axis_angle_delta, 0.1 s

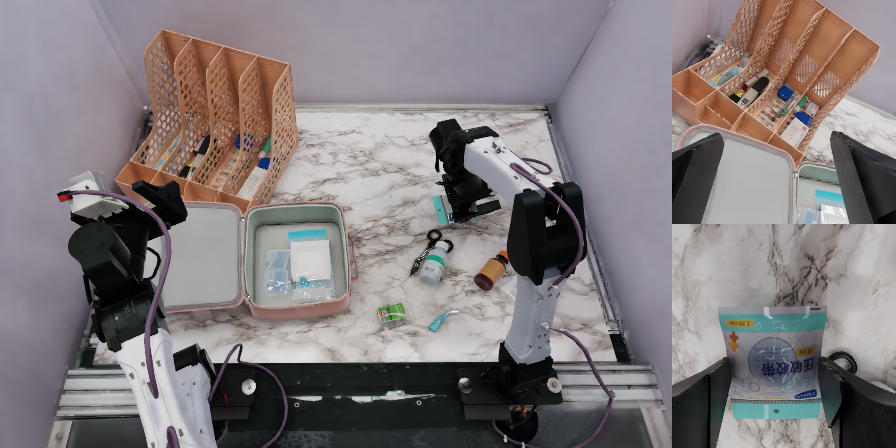R 393 -253 77, 10 -47 -88, -99 -13 -5, 67. L 267 361 310, 99 12 -6, 13 -91 40, 89. Camera -172 50 968, 50 -1 -87, -1 -100 1

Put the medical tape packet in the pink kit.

right position: -1.6 3.9 3.6; rotation: 0.15 -0.08 0.99 9.2; gripper: 6.0
left position: 0.0 0.0 0.0
